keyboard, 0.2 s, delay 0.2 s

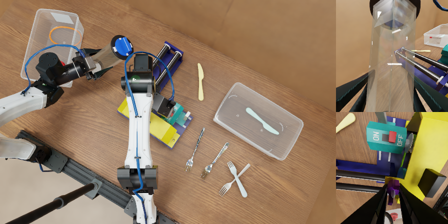R -70 799 164, 0 100 -1, -43 -1 -90, 23. L -226 769 318, 87 20 45, 38 29 -88, 65. Camera 959, 0 99 16, 100 0 0

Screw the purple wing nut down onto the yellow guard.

R> f1 z44 L> x40
